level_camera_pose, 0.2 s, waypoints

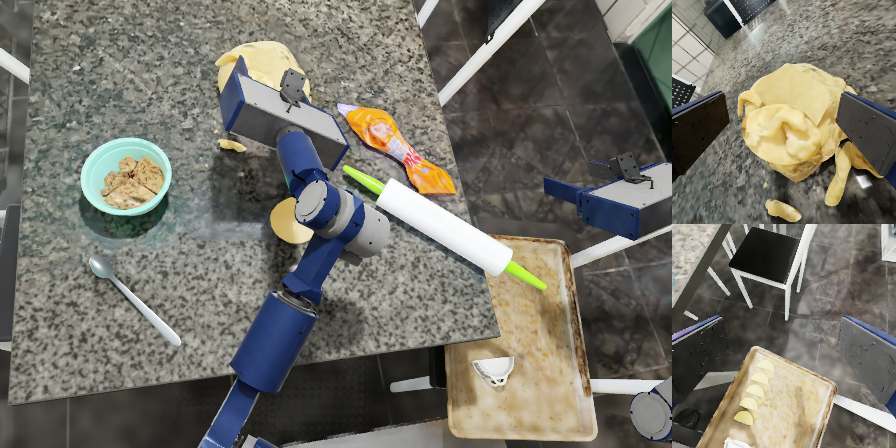R 467 633 345, -25 76 60, 92 0 39, 84. L -21 597 455, -20 48 85, 88 47 -5, 85. Camera 695, 12 92 36, 99 -13 0
R617658336475576560592500539084 L495649364480548585588547495085

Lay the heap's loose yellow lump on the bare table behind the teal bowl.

R617658336475576560592499539084 L494650363501553584583547469086
